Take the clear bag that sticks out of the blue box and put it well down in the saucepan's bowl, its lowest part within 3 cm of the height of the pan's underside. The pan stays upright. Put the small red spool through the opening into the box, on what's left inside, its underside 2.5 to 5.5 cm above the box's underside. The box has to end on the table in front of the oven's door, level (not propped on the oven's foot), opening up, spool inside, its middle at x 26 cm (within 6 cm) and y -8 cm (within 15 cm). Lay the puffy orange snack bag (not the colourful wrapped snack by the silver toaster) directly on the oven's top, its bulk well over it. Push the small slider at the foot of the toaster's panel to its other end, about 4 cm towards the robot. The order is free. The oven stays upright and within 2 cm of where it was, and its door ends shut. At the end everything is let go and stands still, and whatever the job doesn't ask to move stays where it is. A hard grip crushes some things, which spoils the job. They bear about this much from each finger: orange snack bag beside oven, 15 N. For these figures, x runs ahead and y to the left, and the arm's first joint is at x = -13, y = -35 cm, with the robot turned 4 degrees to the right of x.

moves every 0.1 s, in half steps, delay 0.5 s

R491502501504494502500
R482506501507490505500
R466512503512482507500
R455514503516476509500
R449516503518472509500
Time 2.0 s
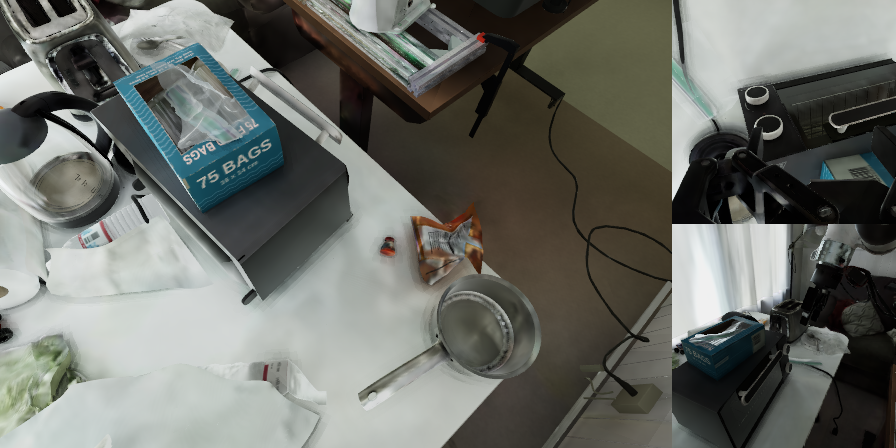C563 R468583396503595468562473426087e544491502

R447516502520470510500
R448518505520470510500
R446518504520472510500
R447518502520472510500
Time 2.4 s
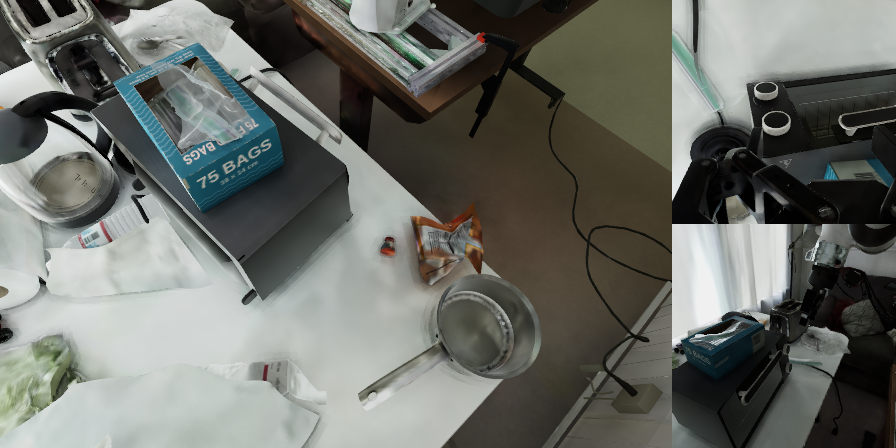C563 R463585397502597474571480432087e541490499

R447520502519470512500
R450520501519470512500
R450522501519470512500
R449524498519470512500
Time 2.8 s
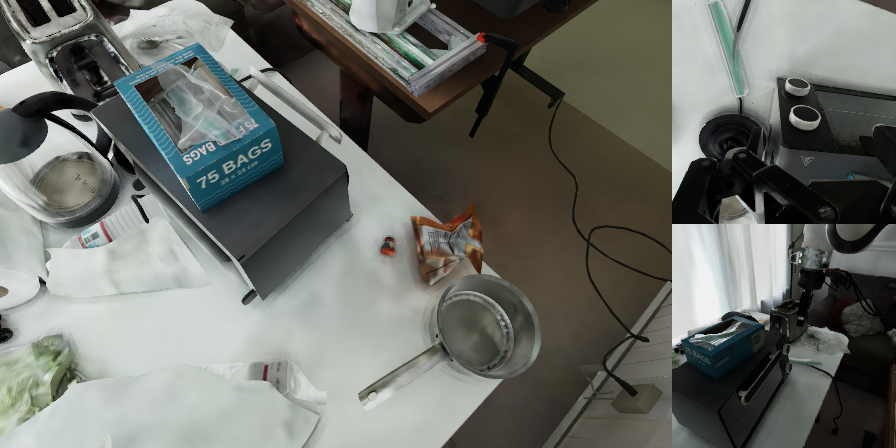C563 R452589397498599489586496449087e532488489

R449524498519470512500
R448524500519472512500
R449526498519472512500
R448528496519470512500
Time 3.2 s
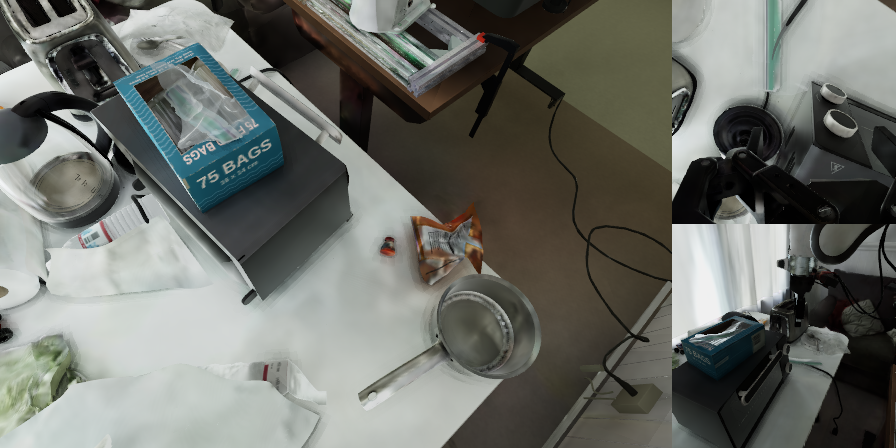C563 R442593398490600501595510470087e524488481

R450530497519470512500
R450528497519470512500
R450528497519470512500
R450530497517470511500
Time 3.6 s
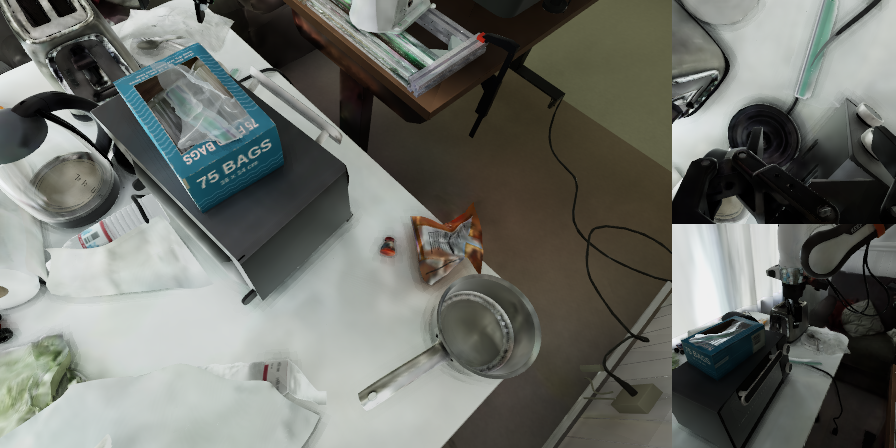C563 R432599398480597512598520493087e518489474

R450532497517470511500
R452532495517472511500
R457528493515476511500
R470520494512482507500
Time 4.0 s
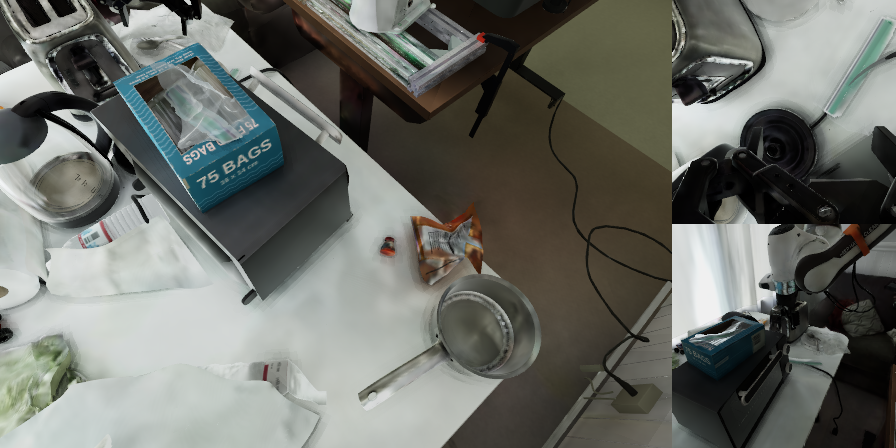C563 R422605397469593519594528519087e511491467

R476514496508486506500
R480512496508486506500
R480516496507488505500
R484514498505490504500
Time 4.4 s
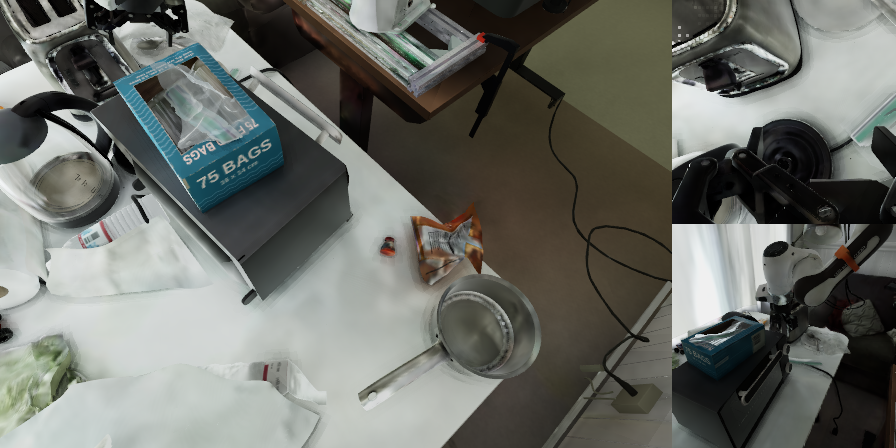C563 R413612397458588523586531541087e505494462

R486508497505492504500
R488506497505492504500
R489510495505494504500
R486510497505492504500
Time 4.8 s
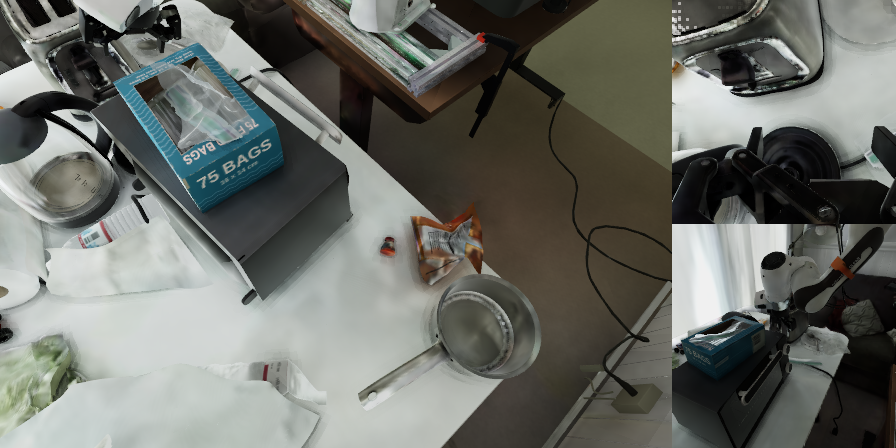C563 R409615397453585524580531551087e502496460

R490508498504494502500
R494504498
hold
hold
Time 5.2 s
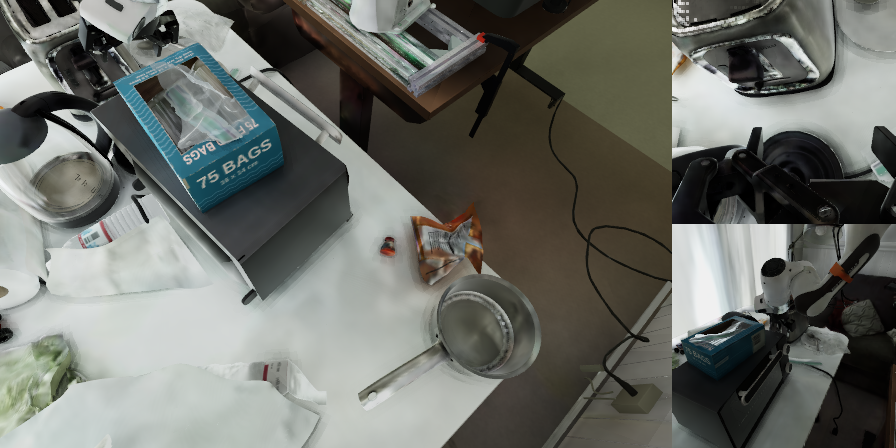C563 R407616396449583524577531556087e501497458

hold
hold
hold
hold
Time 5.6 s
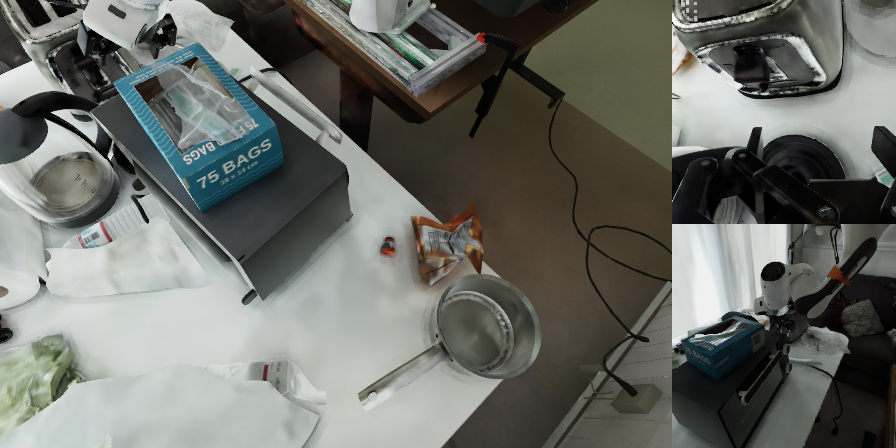C563 R405617396448582524575531559087e500498457

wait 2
R488514504
R476530505497500501500
R459550505495498502500
R452556506495496502500
R459546505
R459542500497498503500
R458546498
R451554499497498503500
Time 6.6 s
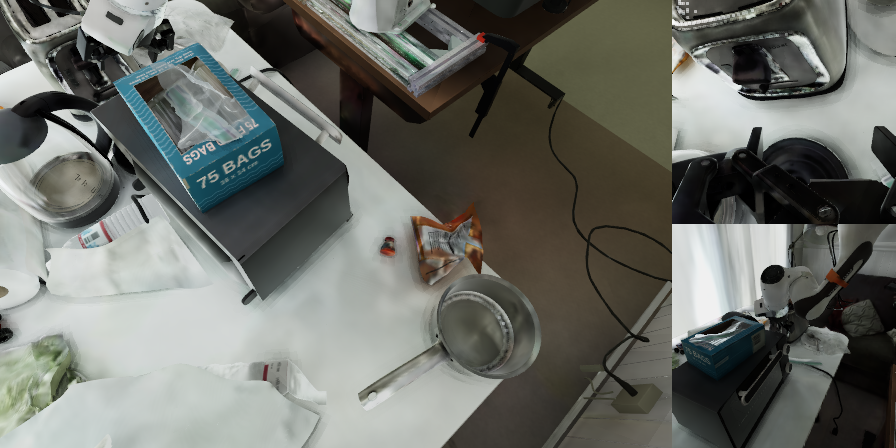C563 R401623397448582523575531559087e496500455

R451556499497498503500
R451550497497496503500
R468536500
R481532503502502496500
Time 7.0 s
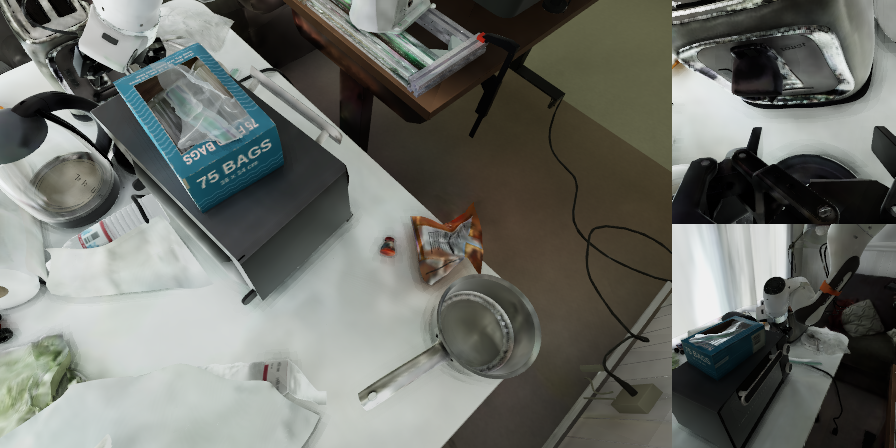C563 R393633398446582521573533559087e489506451

R492526508505504489500
R495526507506504485500
R493524506505504487500
R503512510502502494500
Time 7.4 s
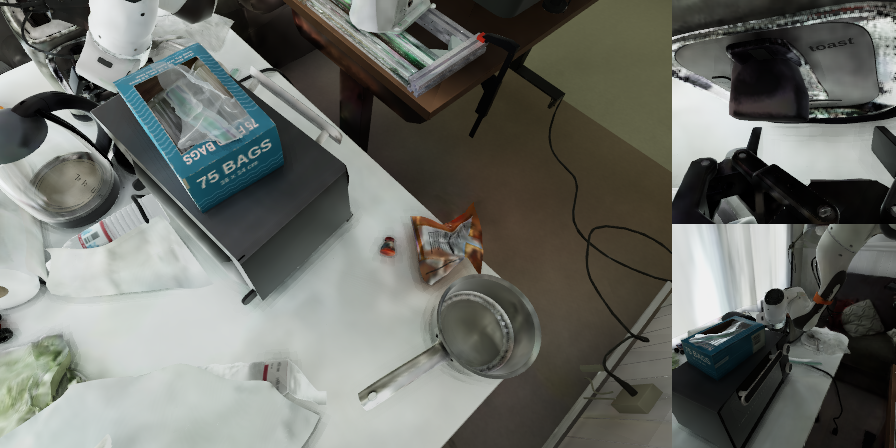C563 R384644398446582519572534560087e482514447

R512504507
R520498515
R522496520
R527496520
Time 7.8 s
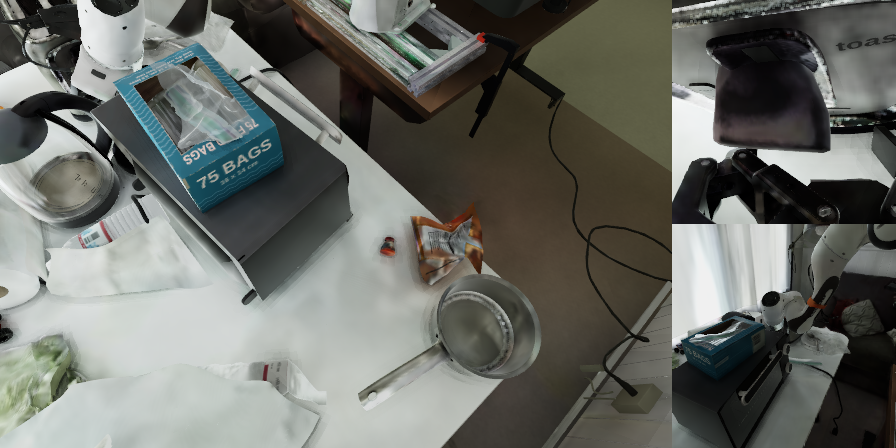C563 R382649400452585523576526559087e478517446

R527496520
R518496514
R516498513
R514498512
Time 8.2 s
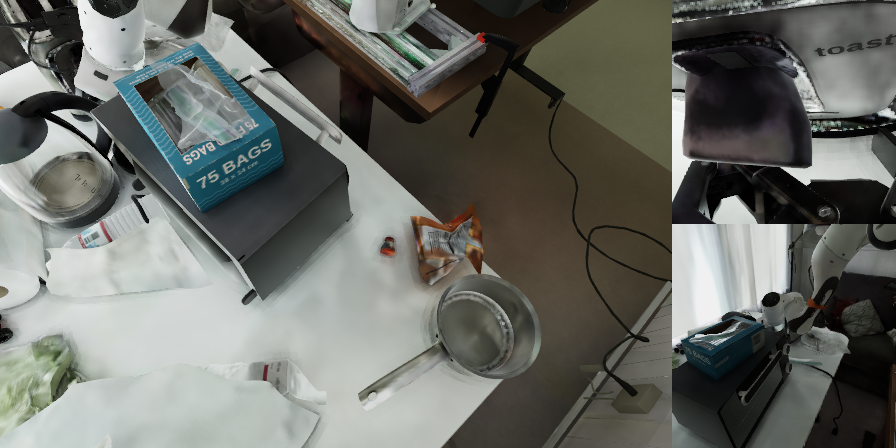C563 R385649402453585524576525559087e478517446

R517498516
R513498512
R511498511
R513498512
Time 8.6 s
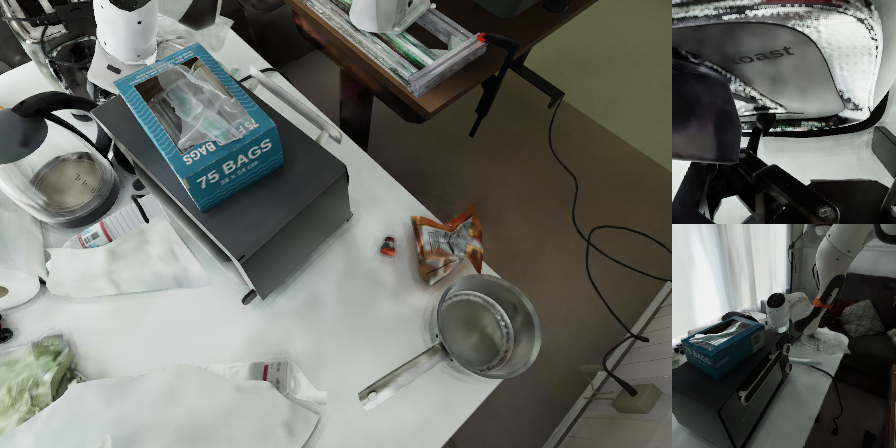C563 R389649405453585524576525559087e480514448

R515498515
R511498511
R504498506
R501498503
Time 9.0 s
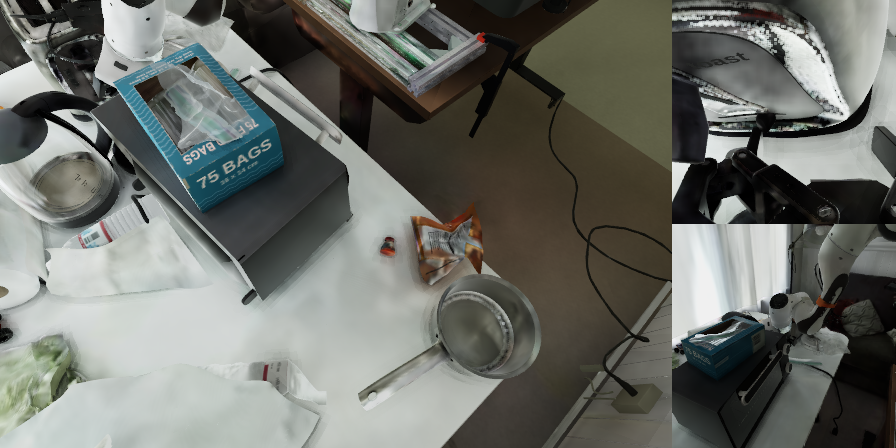C563 R391649406453585523576526559087e481513448

R501498503
R501498503
R501498503
hold
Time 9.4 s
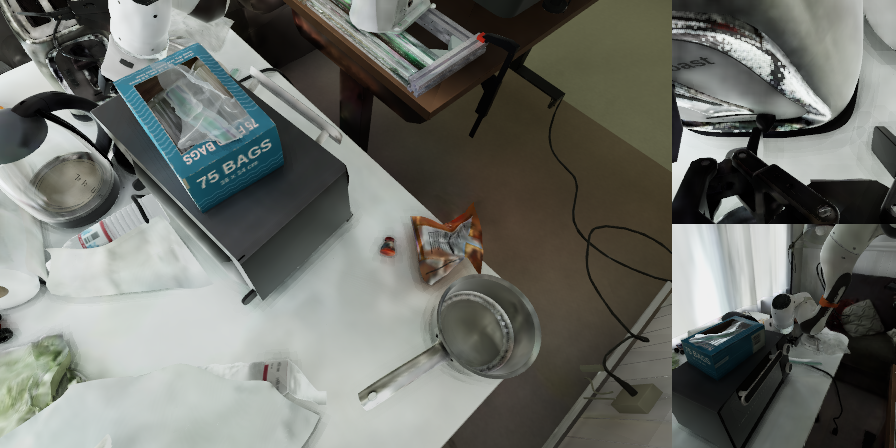C563 R393649408453585523576526559087e482512449

hold
hold
hold
R506488492
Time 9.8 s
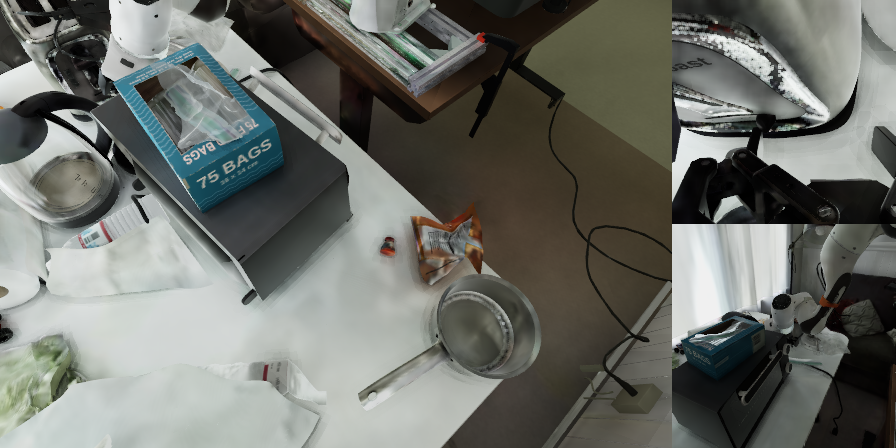C563 R393649408453585523576526559087e483511449

R512476481
R525446471
R535430467
R543412470
R547406470
R548406472495514496500
R547410474490528494500
R544412477486534492500
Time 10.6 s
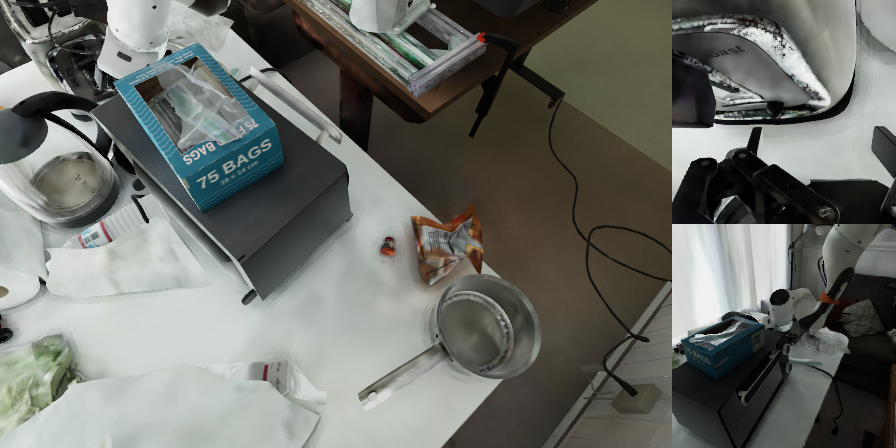C563 R397639404452585524576526559087e488507452

R543410474486534492500
R545408475486534492500
R548408472487532495500
R548416468487532495500
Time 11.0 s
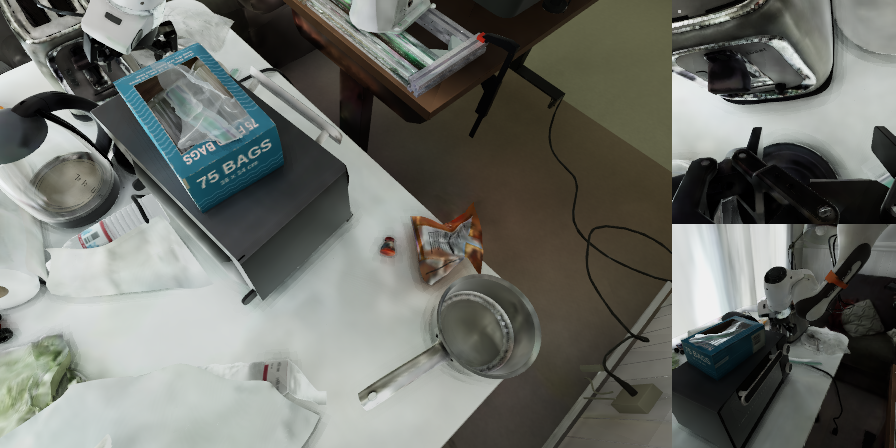C563 R405622400455586525581527552087e498499457

R548422463485534494500
R548430453486534492500
R550434447486534492500
R547450444485534494460
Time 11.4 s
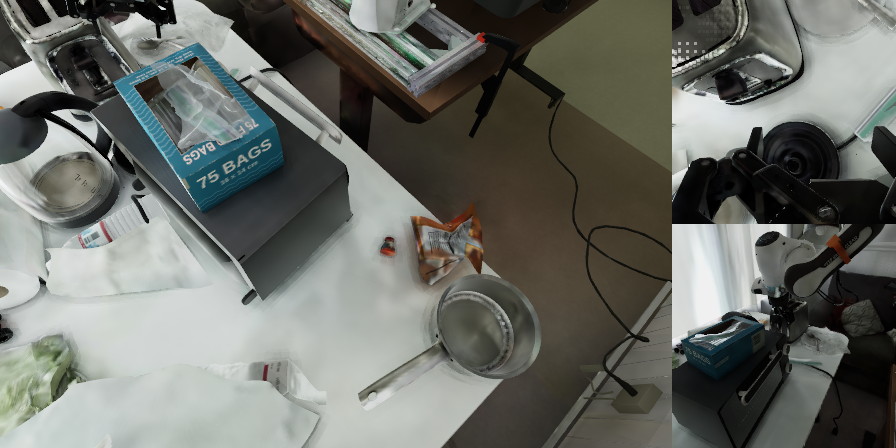C563 R415600395466591526593528524087e507494463

R539460447485532494460
R537472448485532494460
R537474442486534492465
R539478436486534492475
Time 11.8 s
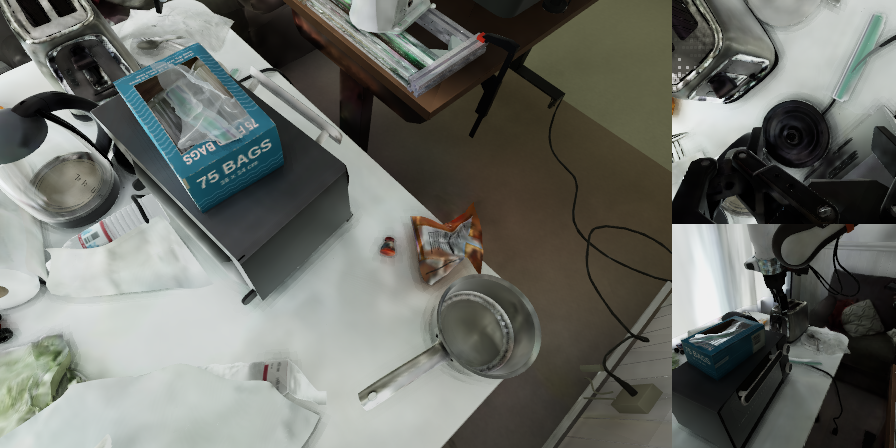C563 R425584388476594524597525496087e511492465

R538480434485534494485
R539484432485532494495
R541486432487530495500
R523494453492518494500
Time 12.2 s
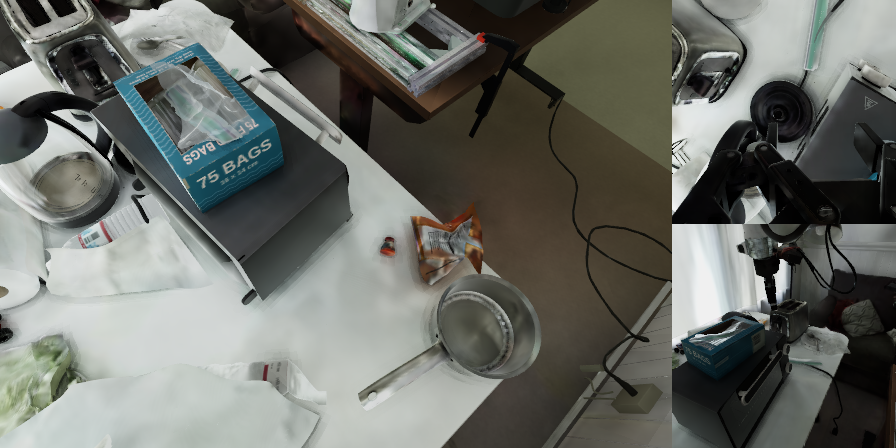C563 R433577378485597519593520469055e511492463

R522496453491518496500
R526494448489524495500
R528492447491520496500
R523496455493516497500
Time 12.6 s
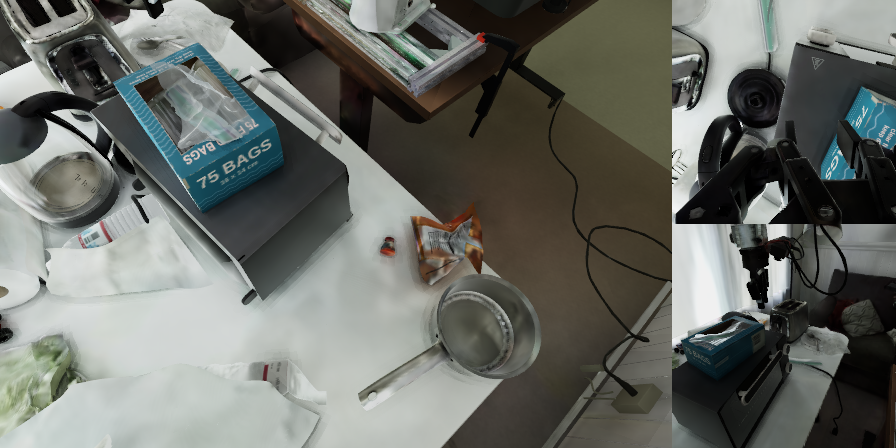C563 R440573368492599512584514447039e510493460

R515498463493514497500
R517496464493512497500
R515496469494510498500
R511498474494508498500
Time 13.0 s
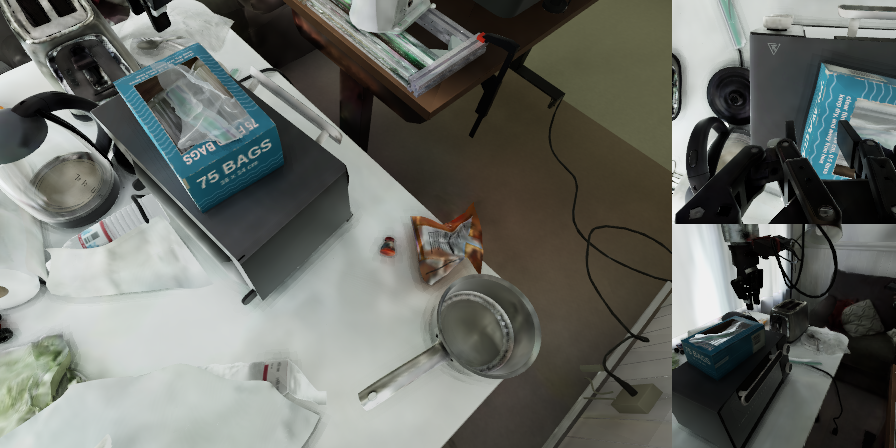C563 R445572359496600507574508434039e509494458

R506500481
R506500481496502498500
R507500479496504498500
R510498476496506498500
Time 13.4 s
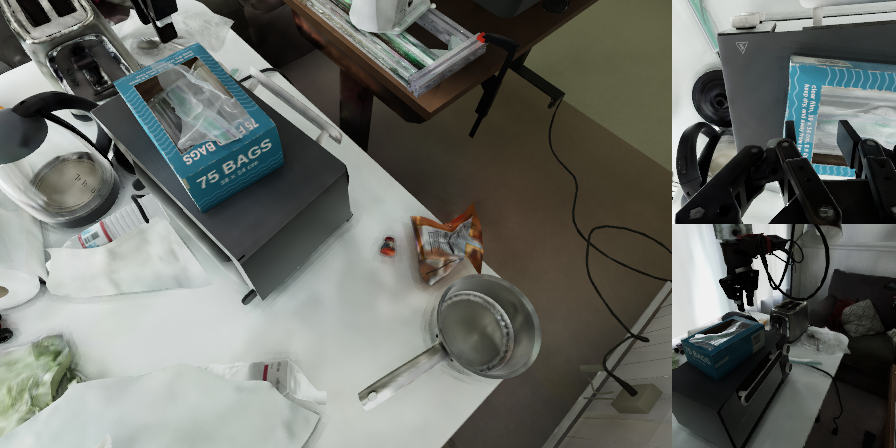C563 R448571353498600504567504426039e509495456

R509498478496506498500
R508498480
R503500486
R503502488
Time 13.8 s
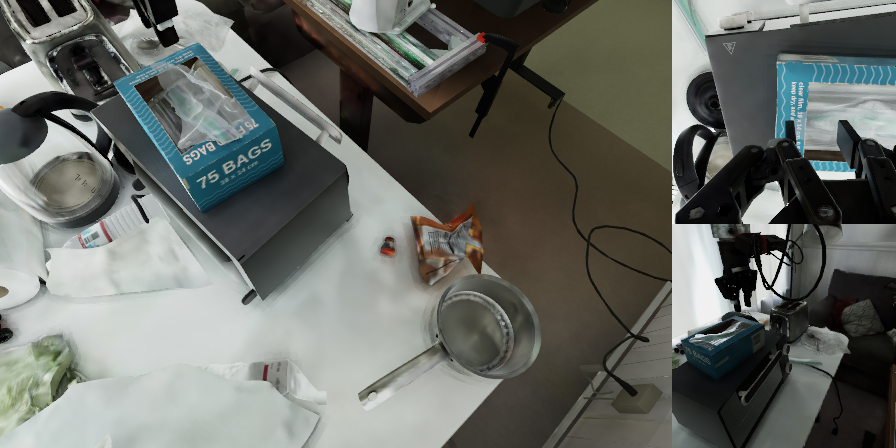C563 R449570351498600502563502423039e509495455

R500502489
R500500489
R500500489
R501500492
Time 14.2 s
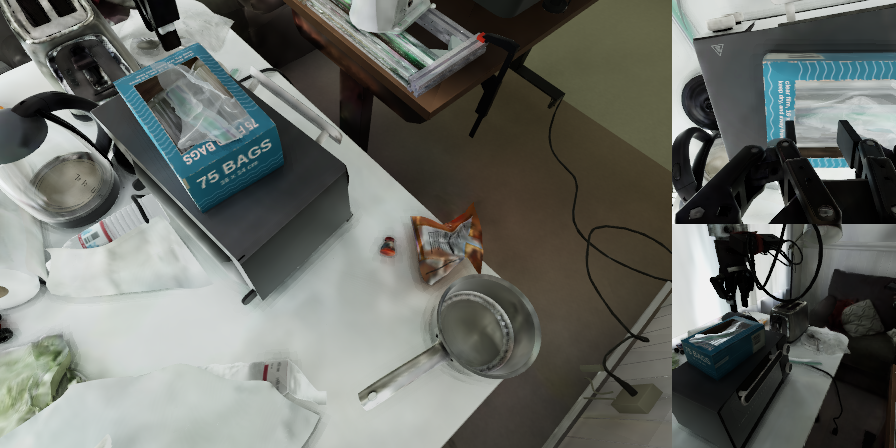C563 R451570349499600501561501421039e509496455

R500502494
hold
hold
hold
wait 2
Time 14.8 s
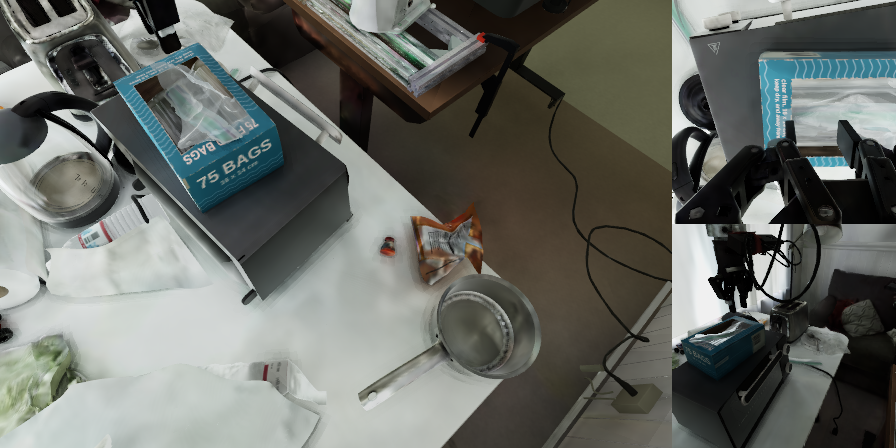C563 R451570348499600500561501421039e508496454

R501518503499502497500
R501536503
R499552502
R500552500
R500542500
R499534502
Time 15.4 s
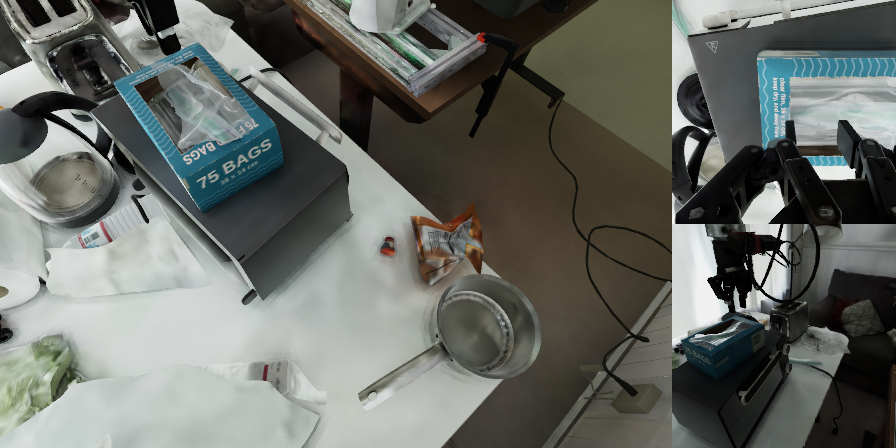C563 R451571347500600500561500421039e508496454

R497518501
R499506502
R499498502499502502460
R499500502500502500460
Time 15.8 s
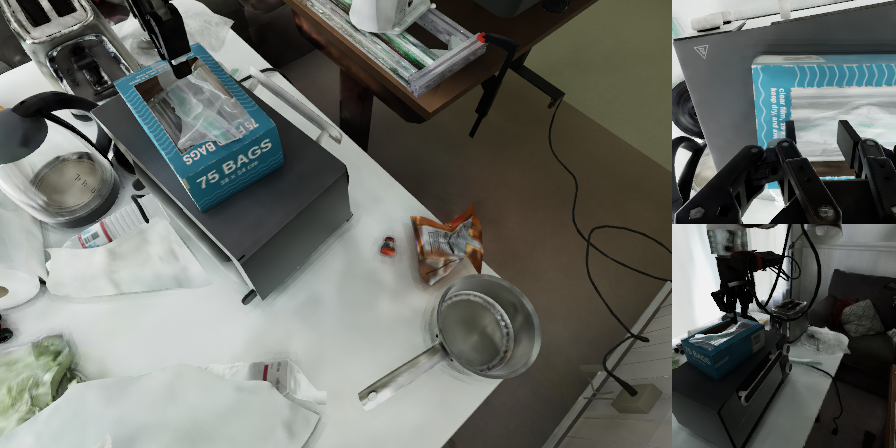C563 R451581348501600500561499420039e507497453

R499500502500500500463
R501500503500500500473
R499500502500500500483
R502500501500500500493
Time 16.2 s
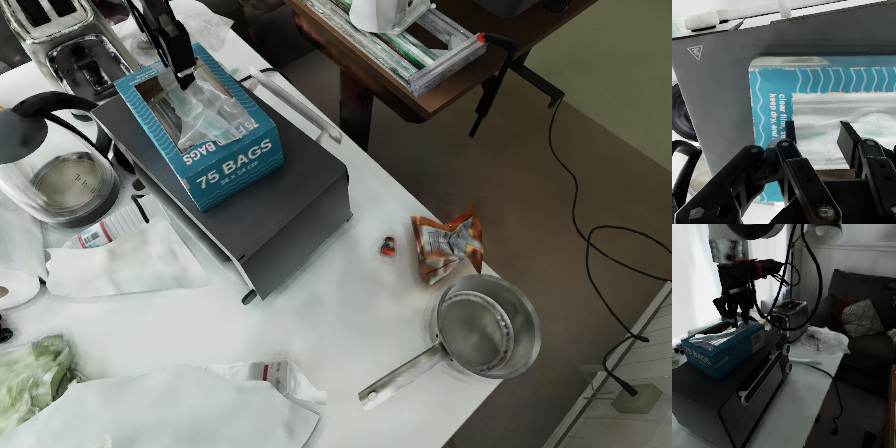C563 R451583348500600499560499420037e507497453

R500500500500500500495
R500500500500500500495
hold
hold
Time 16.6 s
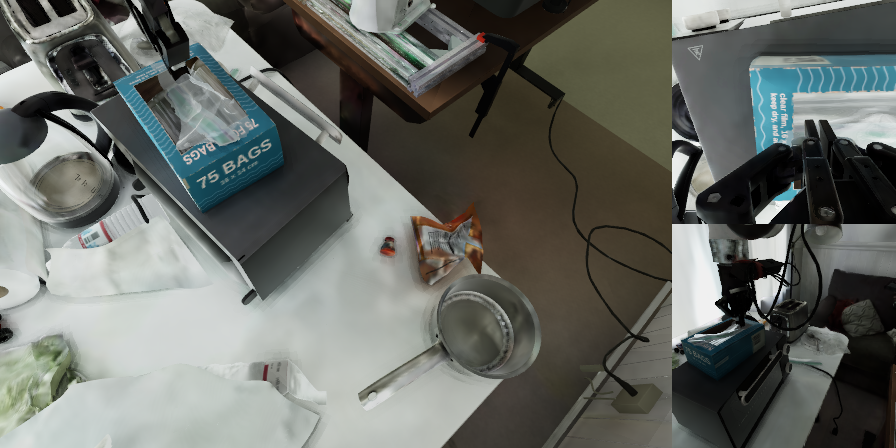C563 R451583348500600499560499420005e507497453

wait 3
R500484500
R500468500
R500442500
R500432500
R500432500
R499438502
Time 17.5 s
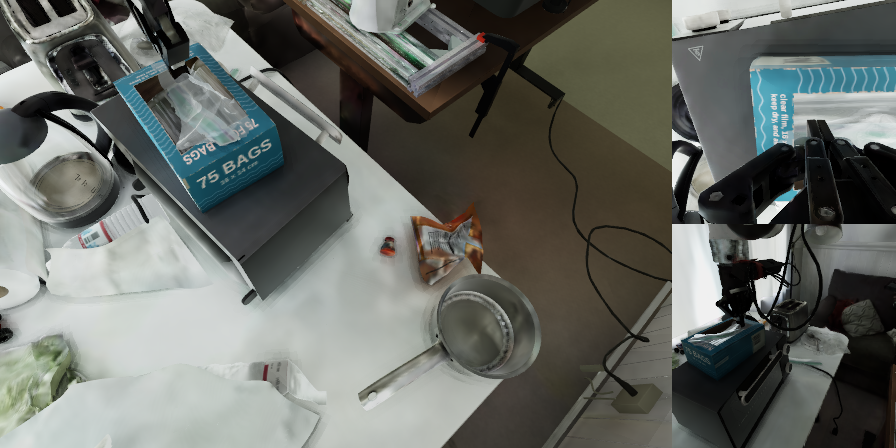C563 R451583348500600499560499420004e507497453

R499466502
R500490500
R500506500
R499504497
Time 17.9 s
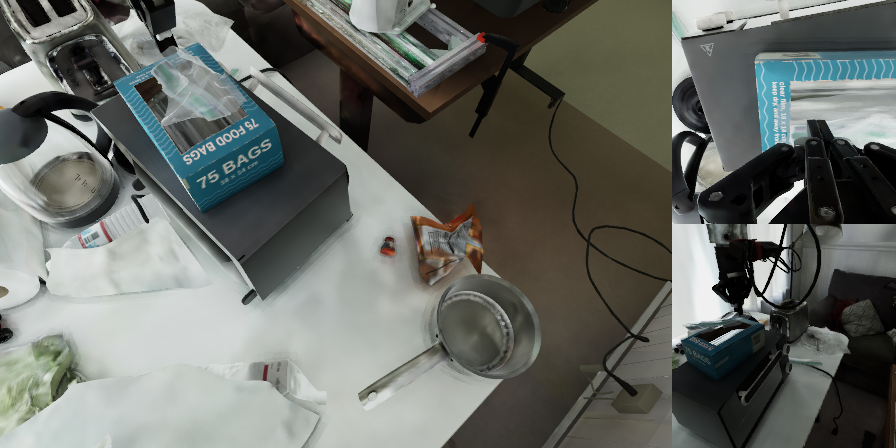C563 R451572348500600499560499420004e508496454

hold
hold
R508500480501494503496
R520502463504488506496
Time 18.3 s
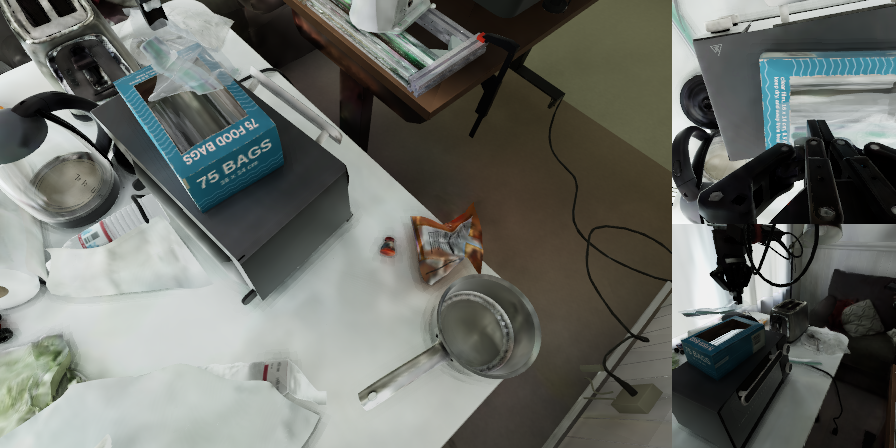C563 R451566348500600499560499420004e508496454

R532502444507482509496
R533502440508480512496
R529500440506482511496
R530502443507482509496
R531502441507480509496
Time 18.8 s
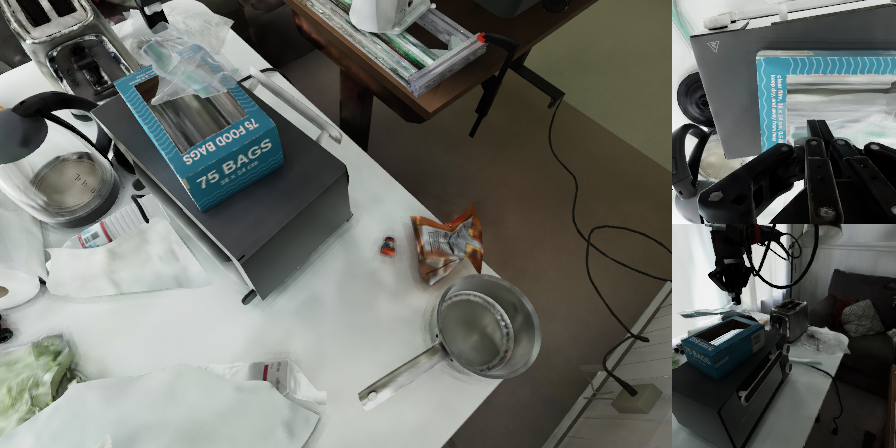C563 R453566344499600500564501423004e508497452

R533502440508480512496
R523502460505488509496
R522504462506486507496
R525506456505482509496
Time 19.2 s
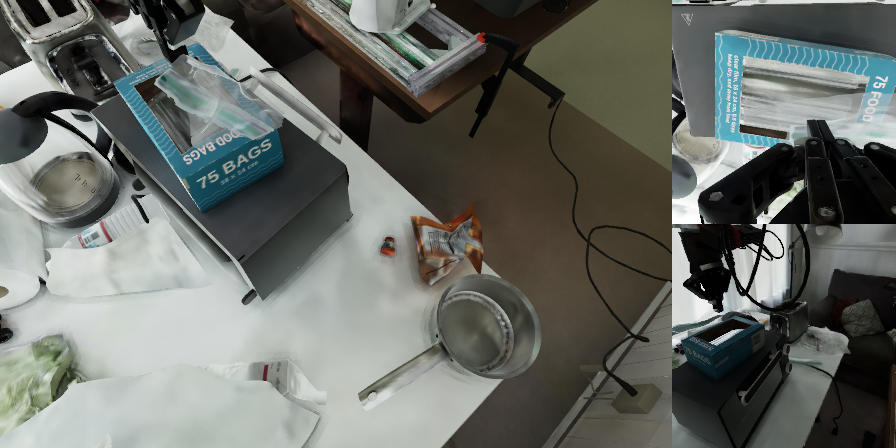C563 R460567332491600504574509433004e508502443

R540510441506480511496
R529508462505488509496
R520506467503486508496
R522508462503478510496
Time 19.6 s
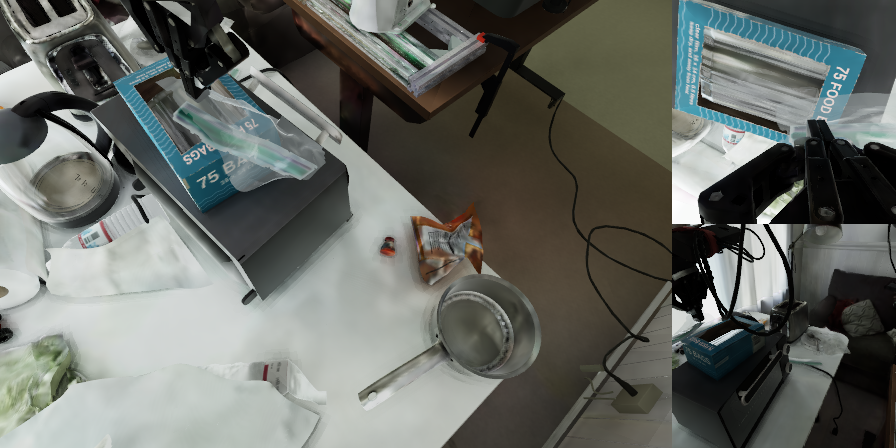C563 R466567322484599506581516444004e509509433

R537516452504478512496
R538520455499478517496
R528514459497472518496
R535518458493468521496
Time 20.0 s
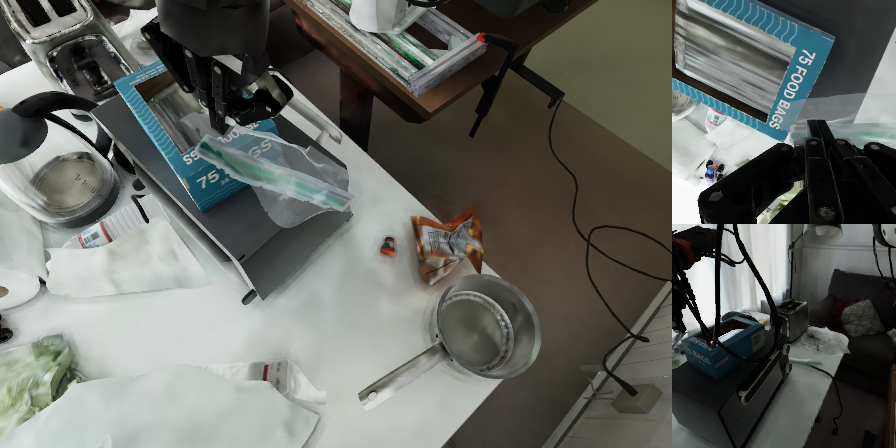C563 R473569314478597507586523454004e511515426

R542526461493468521496
R540528460493468521496
R537526463494468519496
R541528463494468519496
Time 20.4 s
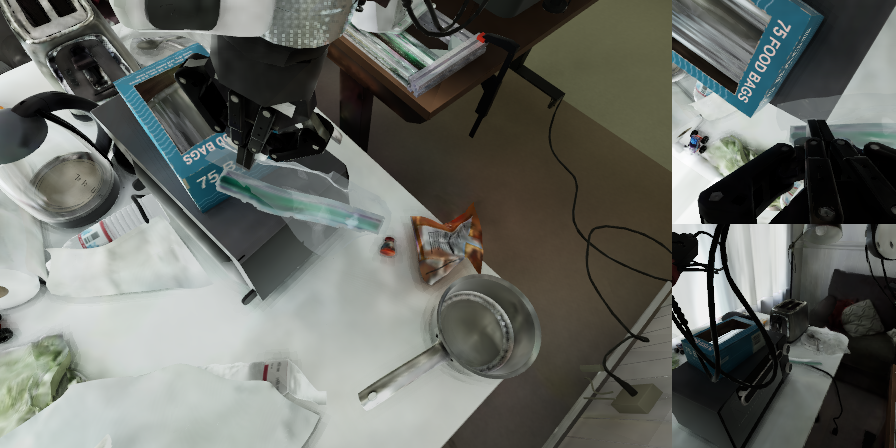C563 R481573303466594501590533472004e515518422

R542532466493468521496
R542532467493468521496
R542530466493468521496
R542530466493468521496
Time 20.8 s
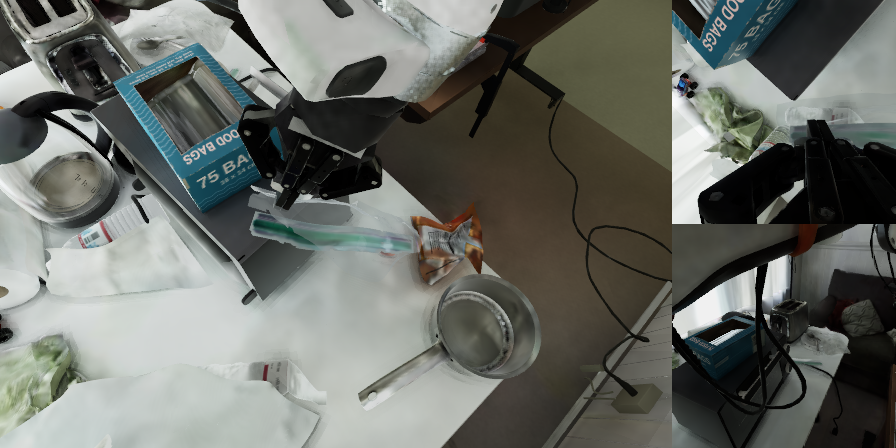C563 R491578294454588488589546492004e520516423

R542532466493468521496
R542530466494468519496
R542526467494468519496
R542522472494468519496
